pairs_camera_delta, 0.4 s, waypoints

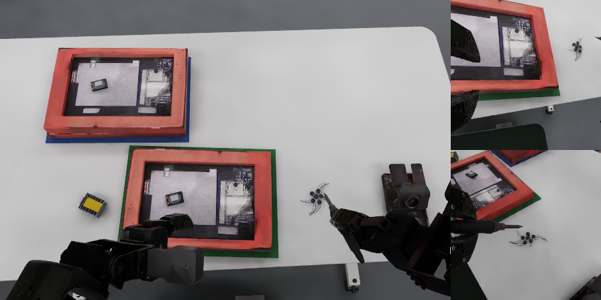R 203 136 729, -45 -2 89, 65 68 34, 19. L -70 171 778, 43 6 90, -3 100 -5, 40. Camera 859, 2 -39 -92

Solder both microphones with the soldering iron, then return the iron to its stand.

R: position x=+133 y=+45 z=-1 rotation rx=+8.8 ry=+4.9 rz=-8.2 grip=-19 | L: position x=+6 y=+1 z=-1 rotation rx=+0.0 ry=+0.3 rz=+0.1 grip=+1
